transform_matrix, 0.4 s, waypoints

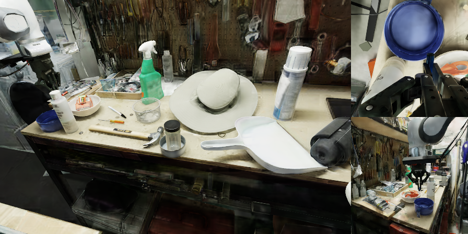R 466 44 118, -5 -5 -100, 95 29 -6, 9. Camera -53 -614 453, 79 26 -56, 27 -96 -6
matrix: -0.295 0.954 -0.046 0.466 0.955 0.293 -0.050 0.044 -0.034 -0.059 -0.998 0.118; gripper: 0.009

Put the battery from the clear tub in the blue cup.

matrix: -0.380 0.925 0.021 0.434 0.924 0.381 -0.045 0.073 -0.050 0.003 -0.999 0.069; gripper: 0.000
